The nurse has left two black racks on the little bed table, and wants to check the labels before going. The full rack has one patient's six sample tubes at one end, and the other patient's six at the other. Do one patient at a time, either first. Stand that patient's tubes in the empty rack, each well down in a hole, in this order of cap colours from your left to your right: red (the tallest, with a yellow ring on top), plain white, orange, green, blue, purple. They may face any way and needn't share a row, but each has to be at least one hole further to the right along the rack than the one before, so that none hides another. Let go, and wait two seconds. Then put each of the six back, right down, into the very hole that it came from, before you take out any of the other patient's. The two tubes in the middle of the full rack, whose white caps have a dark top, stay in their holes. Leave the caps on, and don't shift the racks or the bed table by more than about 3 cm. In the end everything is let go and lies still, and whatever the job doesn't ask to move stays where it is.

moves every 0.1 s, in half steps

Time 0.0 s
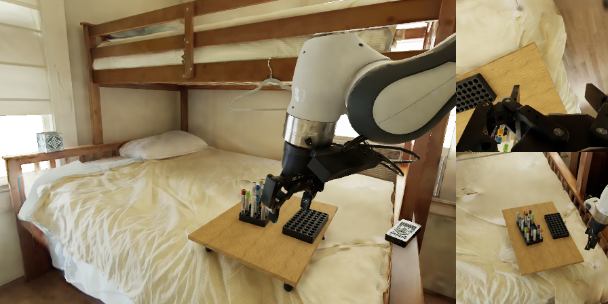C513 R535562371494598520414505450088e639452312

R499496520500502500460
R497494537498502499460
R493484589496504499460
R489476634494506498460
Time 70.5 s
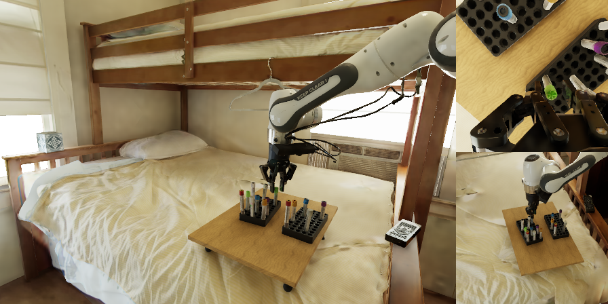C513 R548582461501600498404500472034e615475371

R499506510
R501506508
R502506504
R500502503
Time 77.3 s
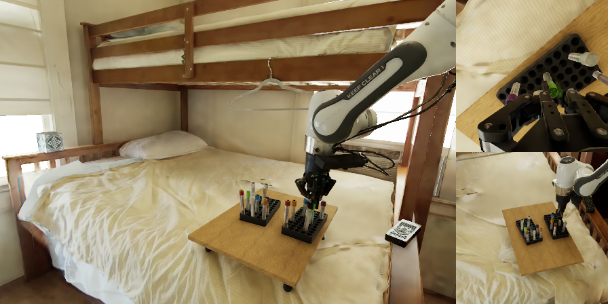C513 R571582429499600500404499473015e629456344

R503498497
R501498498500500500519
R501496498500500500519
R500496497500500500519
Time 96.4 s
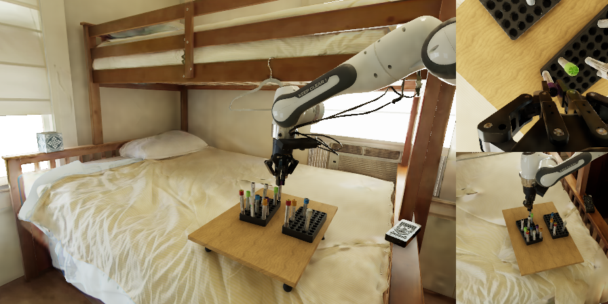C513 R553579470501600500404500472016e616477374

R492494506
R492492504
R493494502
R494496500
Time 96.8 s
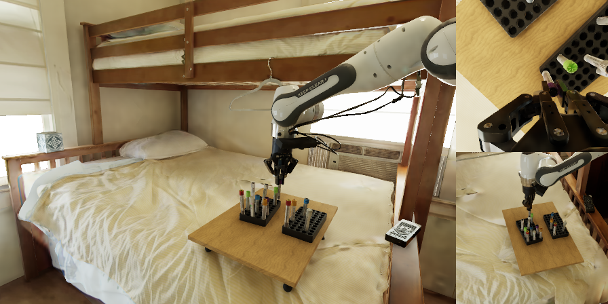C513 R553578471500600500404500472016e616478374

R496498499
hold
hold
hold
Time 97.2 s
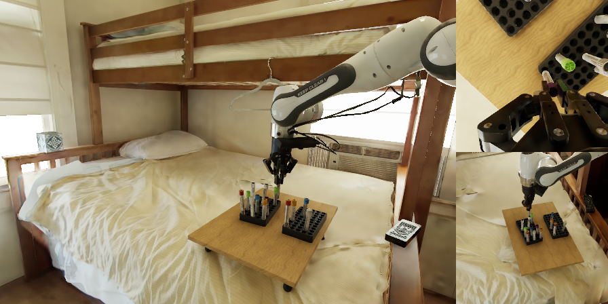C513 R552578471500600500404500472016e616478374

hold
R504500498
R504498498
hold
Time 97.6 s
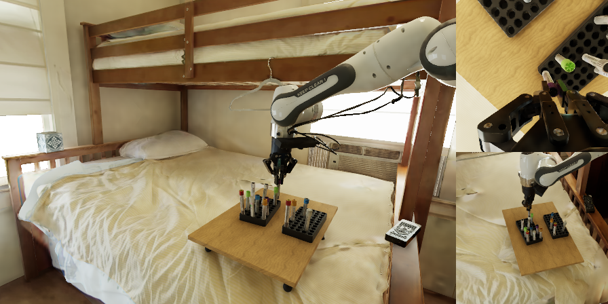C513 R552578471500600500404500473016e616478375

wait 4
R501502498
R503504497
R501508498
R501512498
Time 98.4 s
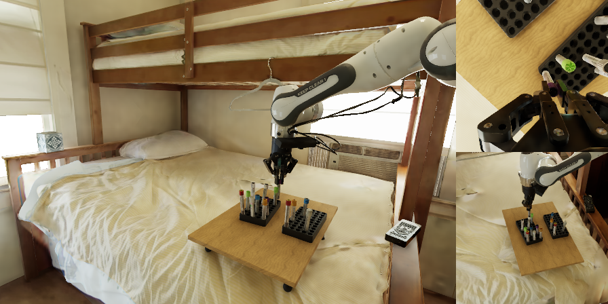C513 R552578471500600499404500473016e616478375

R501520498
R500524500
R500528500
R499530502
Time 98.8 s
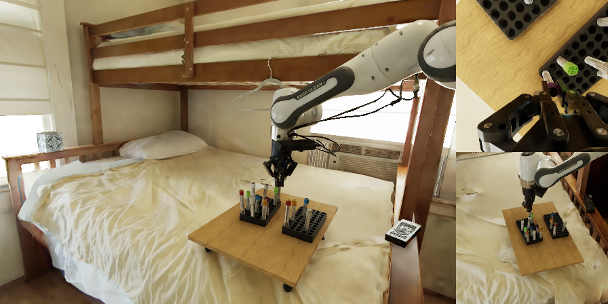C513 R553580470501600498404500472016e616479375

R499526502
R499522502
R499514502
R499508502
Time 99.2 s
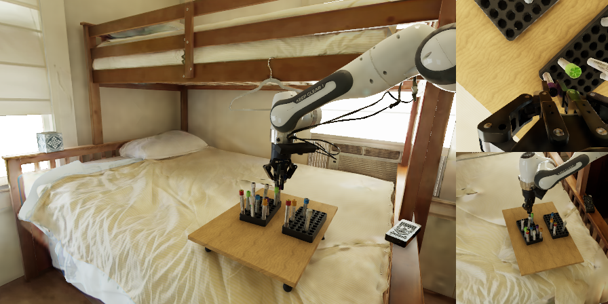C513 R553583470501600498404500472016e616480376

R499506502
R499504502
R500504500
hold
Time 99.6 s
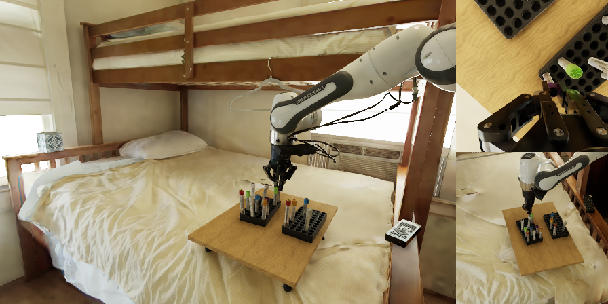C513 R552584471500600499404500472016e616480376

hold
R503496500
R504496498
R503496500
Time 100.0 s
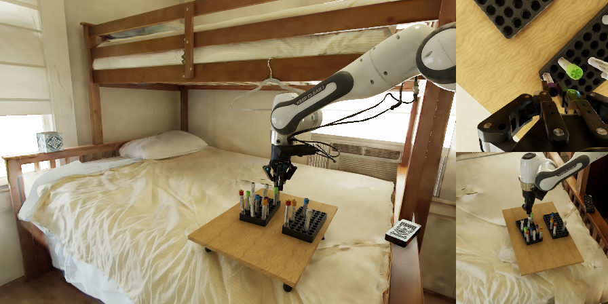C513 R552584471500600500404500472016e616480376

R503496500
hold
hold
hold
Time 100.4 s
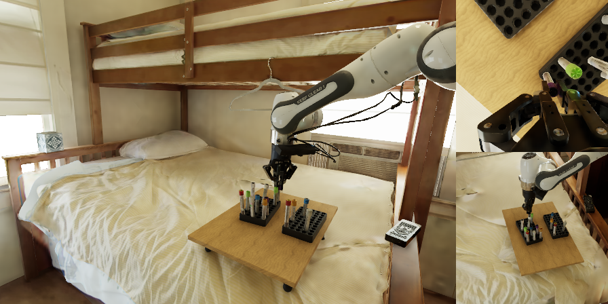C513 R552584471500600500404500472016e616479376

R501500498500500500519
R501500498500500500519
R501500498500500500519
R500500500500500500510
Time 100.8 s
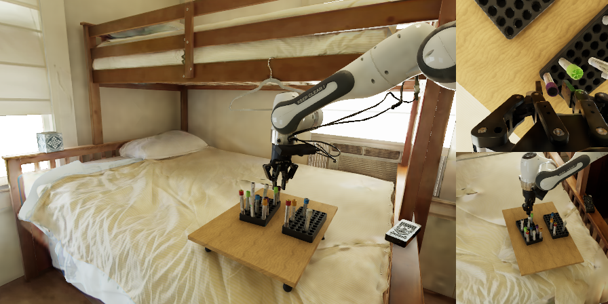C513 R553584470500600500404500472034e616479376

R500482497
R500462497
R502436494
R505416488
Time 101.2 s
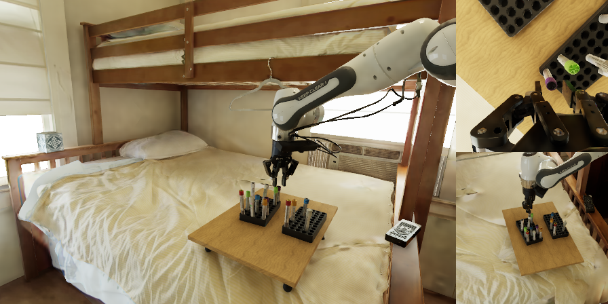C513 R553579471500600501404500473034e617477374

R527426447
R546444411
R562476377
R573496358
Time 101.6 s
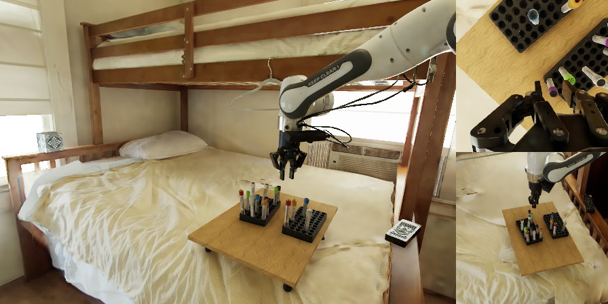C513 R559571462501600501404502473034e621469365

R567506368
R558510382
R539506410
R526502435
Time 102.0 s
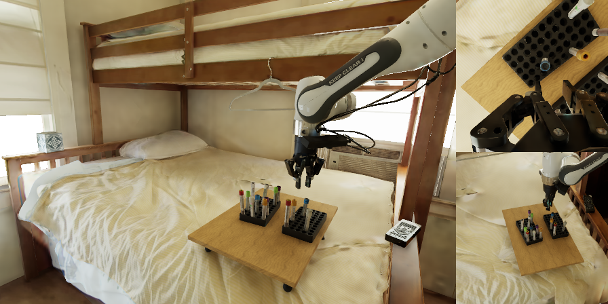C513 R568572446502600500403502474034e626460353

R508498462500496506500
R498496480500496506500
R491496492498496506500
R488496498498496506500
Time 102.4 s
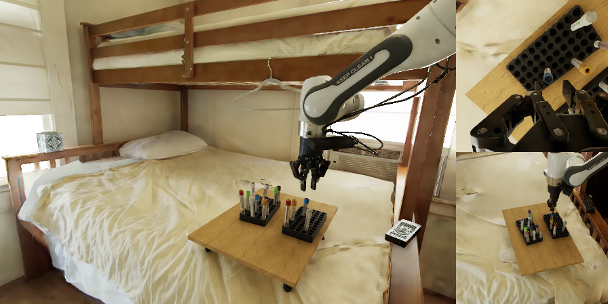C513 R570572443503600501403503474034e628458349

R486498501498496506500
R486498501498496506500
R487498502
R490498502
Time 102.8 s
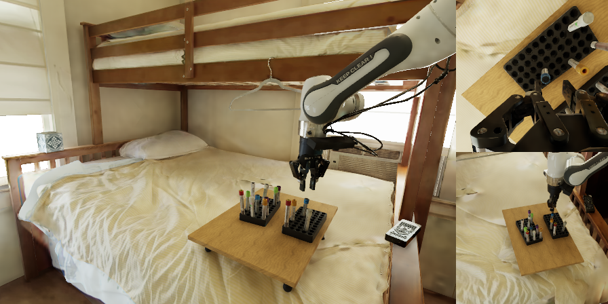C513 R569572442501600500404501473034e628458350

R493498505
R496498505
R496498505
R497500503
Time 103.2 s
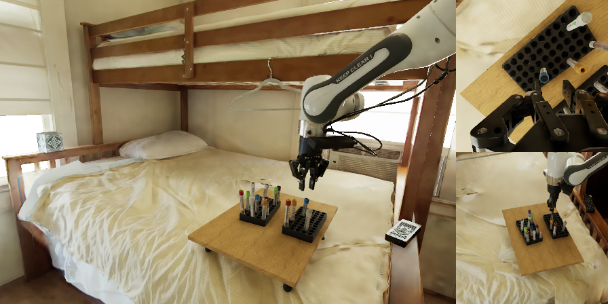C513 R569572442500600500404500472034e628458350

hold
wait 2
R504504501502502504500
R507508501502502510500
R514512499506500515500
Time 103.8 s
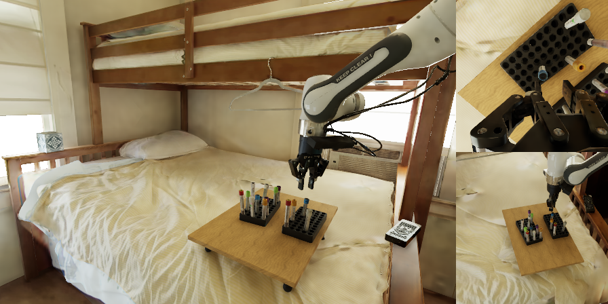C513 R568572443497600500404497473034e628458350

R521514494507500516500
R519524493507500511500
R513528490503500505500
R506542490
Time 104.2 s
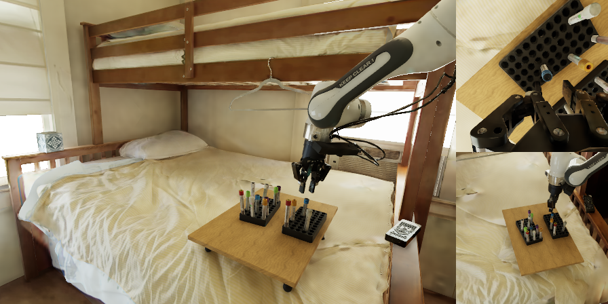C513 R570576444491600502404492473034e629458350

R502556491
R502556491
R502550491
R502532491
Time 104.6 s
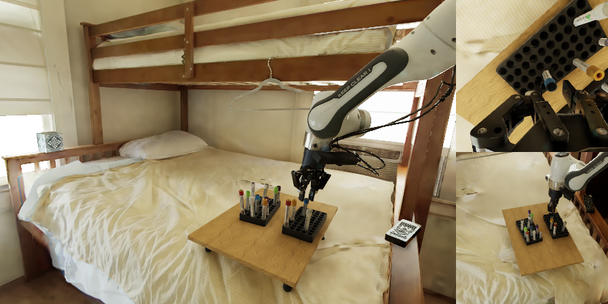C513 R570583443490600502404491473034e628459352

R502516494
R502506494
R502502494
R502502494
R504502493
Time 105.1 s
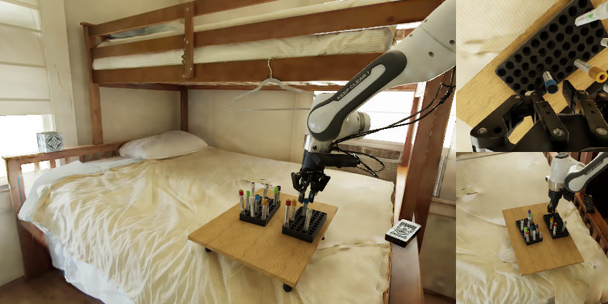C513 R569584444490600502404491473034e628460353

R504502493
R504502493
R504500495
R505496497
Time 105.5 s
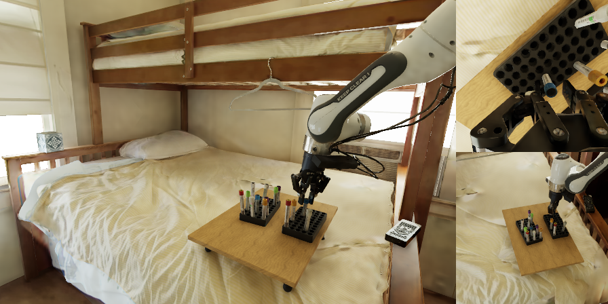C513 R569585443490599502404491473034e628460353

R506494500
R506494500
R504496501
R504500501
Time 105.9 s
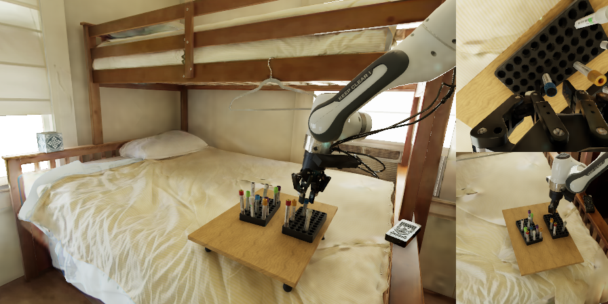C513 R569584443490600503404491472034e628459352

hold
hold
hold
hold
hold
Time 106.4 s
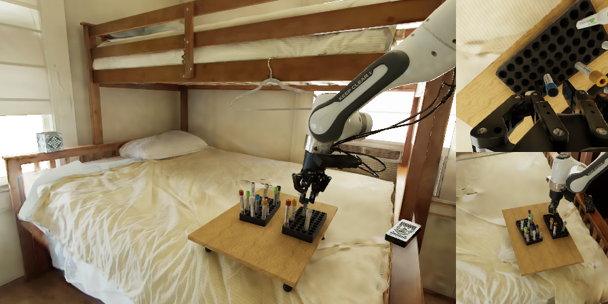C513 R570584443491600503404492472034e628459352

R499500502500500500466
R499500502500500500466
R501500498500500500469
R501500496500500500478
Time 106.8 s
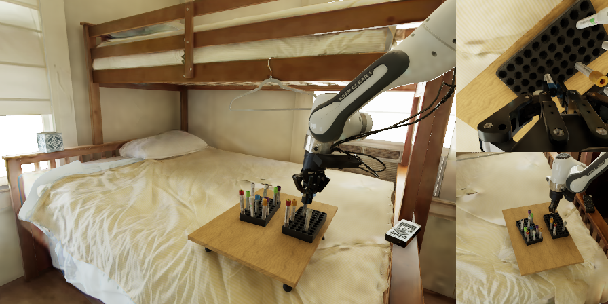C513 R570584443491600503404492472016e628459352

R504488493500500500485
R507474488500500500485
R506438490500500500485
R505406491
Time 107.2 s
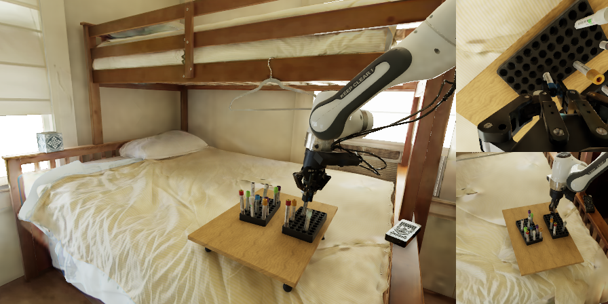C513 R570581442491600504404492472016e628458350

R474380515
R442368540497502497490
R408378566495502496490
R385398584492502494490
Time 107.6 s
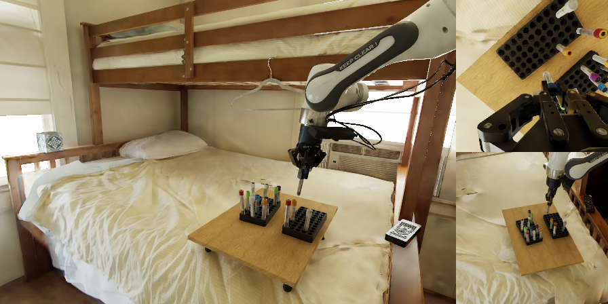C513 R566563446492600505404494472016e629457346

R371422598492502491490
R363440607489502491490
R361468613489502491490
R361488615489502491490
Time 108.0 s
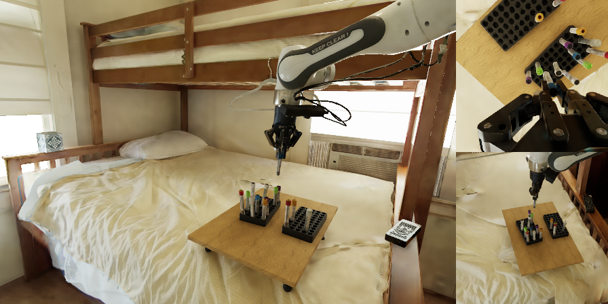C513 R547549458498600504404499471016e620466360

R382544599490504494490
R404586586493504496490
R437616562494504500490
R465632541494504500490
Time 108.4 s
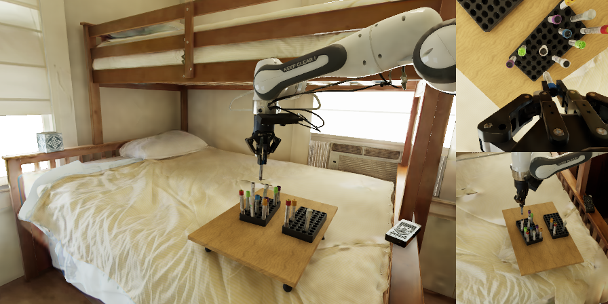C513 R535558467500600501404501471016e610480373

R481616526
R487596518
R490566512
R492546509
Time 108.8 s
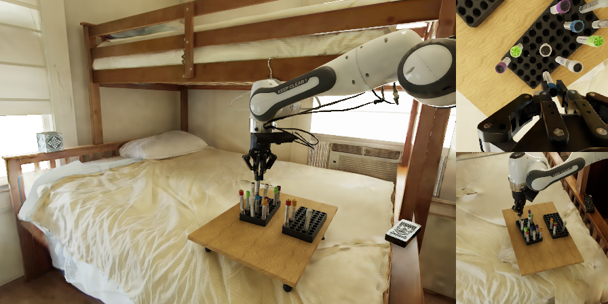C513 R533575470501600500404501472016e607487378

R495526506
R496514505
R497510503
R497508503
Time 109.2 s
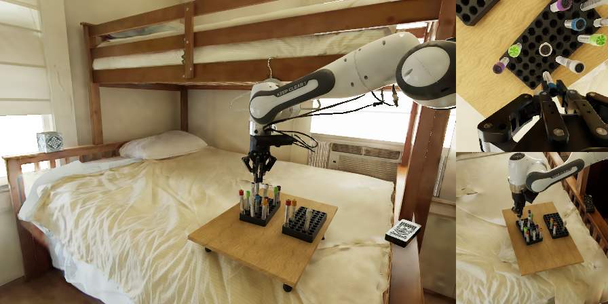C513 R533576470500600500404500472016e607488378

R497510503
R499508502
R499506502
hold
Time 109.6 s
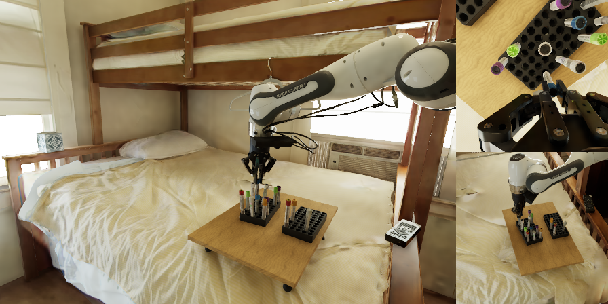C513 R532577471500600500404500473016e607488379

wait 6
R498500499
R500500497
R498504499
R498510499
R498516499
R500524500
R500530500
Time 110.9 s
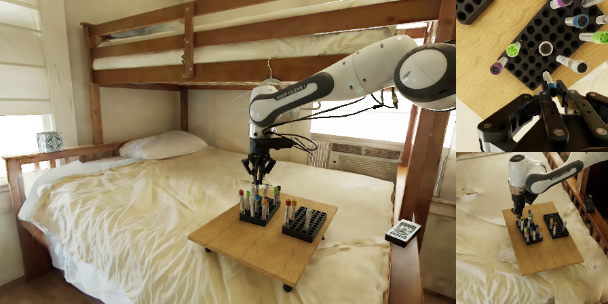C513 R532579471500600500404500473016e607489379

R501532498
R501526498
R503520497
R503512497
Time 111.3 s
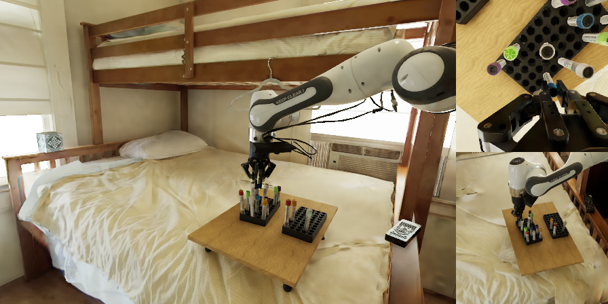C513 R532583471500600500404500473016e606490380

R503506497
R503504497
R503504497
R503504497
hold
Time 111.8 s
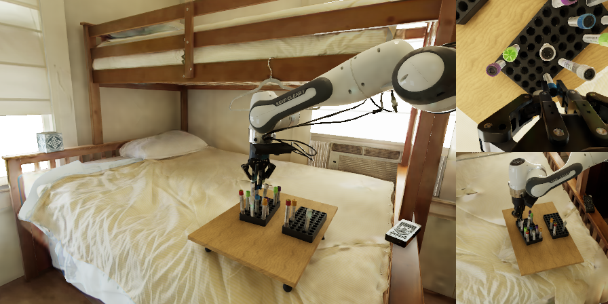C513 R532583471500600500404499473016e606490380

hold
hold
hold
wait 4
R501498498501498498519
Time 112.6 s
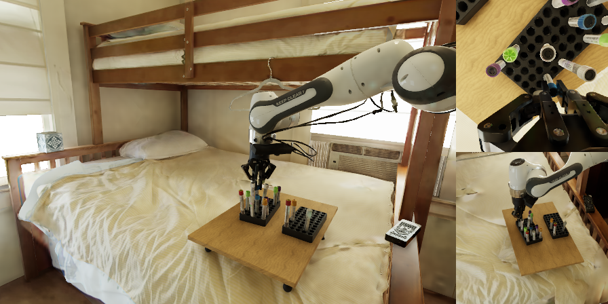C513 R532584471500600500404499473016e606490380

R501496498501498498519
R501496498501500498519
R500496500500500500510
R501480498
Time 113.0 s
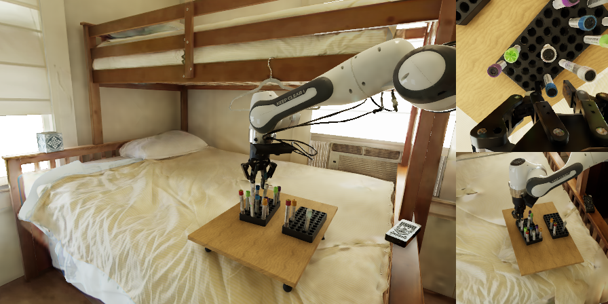C513 R533583471500600500404500473035e607489379

R501464498
R504428493
R507400488
R531402451
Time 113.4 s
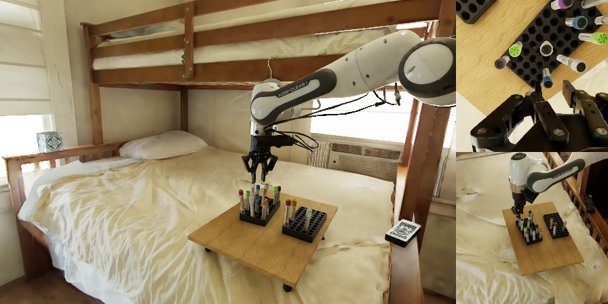C513 R533574471500600502404500473034e608485377

R551416418
R576456379493500499500
R595488350493500499500
R599510345
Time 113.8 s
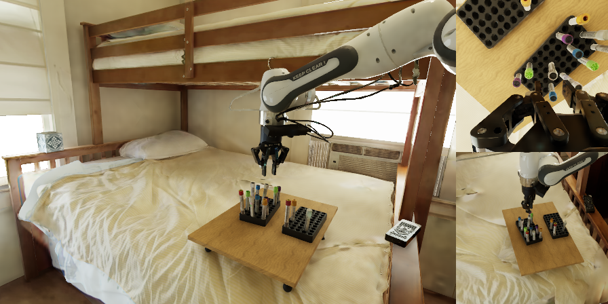C513 R542566458501600501404502472034e615472367

R598522347
R585522368
R570520389
R547516422
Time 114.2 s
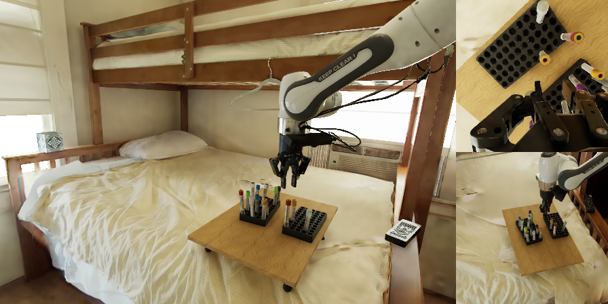C513 R555571440503600500404503473034e623461353

R527514449499498507500
R508506472499498507500
R498500487498498506500
R490494497498498506500
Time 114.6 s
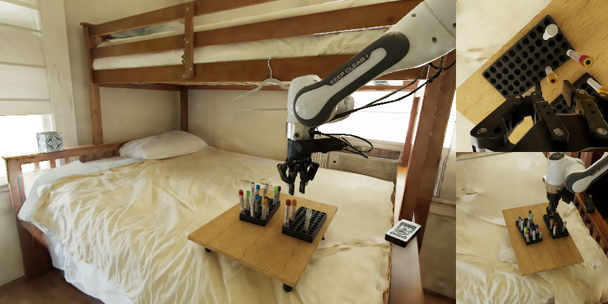C513 R559573435503600501404503473034e625458349

R486492501498498506500
R485490503498498506500
R485492503498498506500
R486492504498498506500
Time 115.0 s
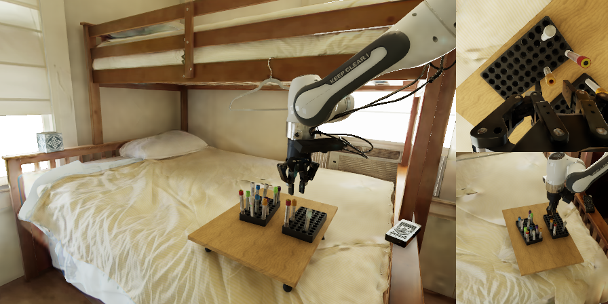C513 R558573435502600500404502473034e625458348

R490494505
R493494505
R496496505
R496500502
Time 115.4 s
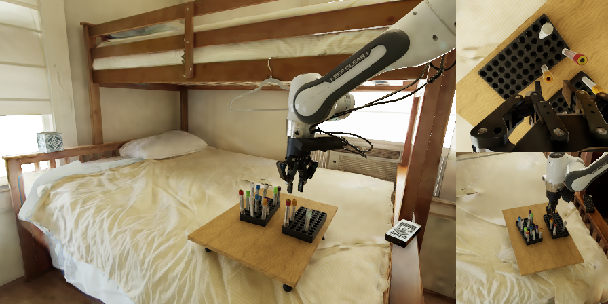C513 R557572435500600500404500472034e625458348

hold
hold
hold
hold
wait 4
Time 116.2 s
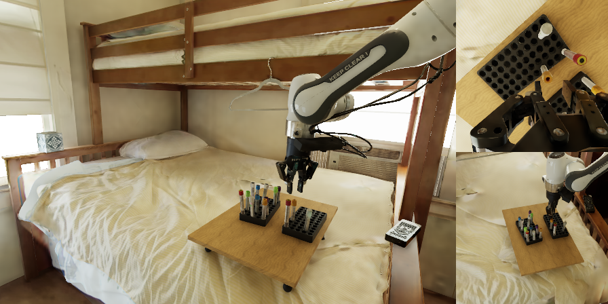C513 R557572435500600500404500472034e625458349

hold
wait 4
R500512503
R499524504
R499546504
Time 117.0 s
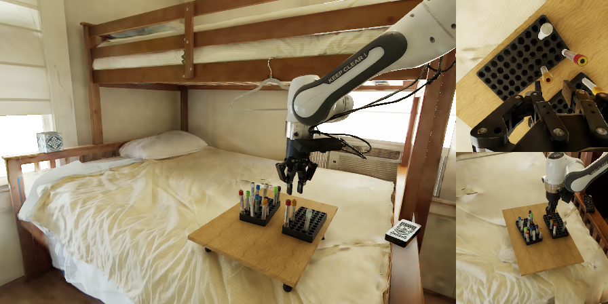C513 R557573435500600499404500472034e625459350

R498560506
R499558507
R502548507
R505530507506500500500
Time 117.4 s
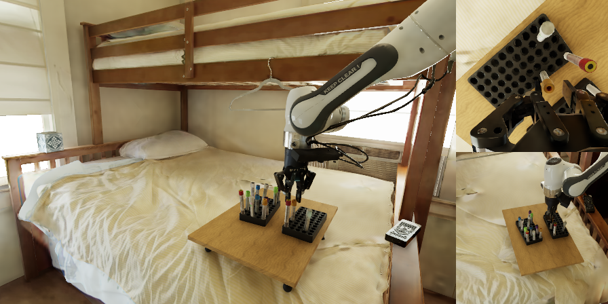C513 R556581435500600496404499472034e623461353

R506516505508500499500
R508506506508500499500
R508504506508502499500
R509504505508502499500
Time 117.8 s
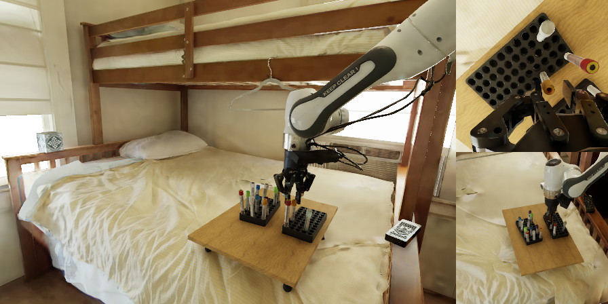C513 R556582435500600497404499472034e623461354

R509504505508502499500
R509502502506500500500
R508500499
R507496498
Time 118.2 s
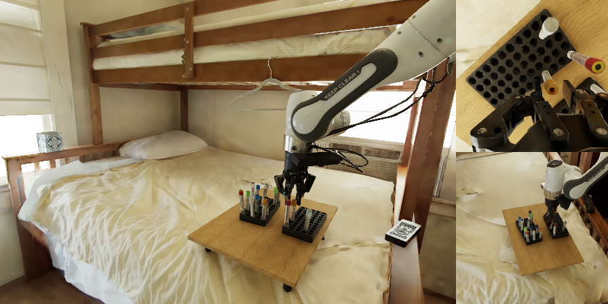C513 R557583436500600499404499472034e623461354

R504494498
R501494498
R500496497
hold
